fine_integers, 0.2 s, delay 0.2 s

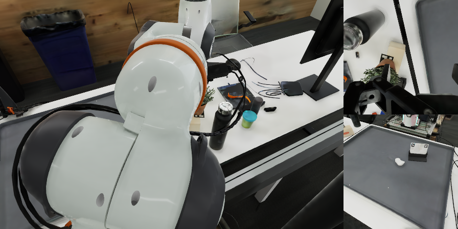R 318 -341 357, 7 -9 -99, 24 97 -7, 88. Camera -203 -9 892, 61 -30 -73, -44 -90 0
31777,-34087,35727,3626,30389,-1285,8800

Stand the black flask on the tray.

27948,-45558,33126,3996,30971,-281,8800
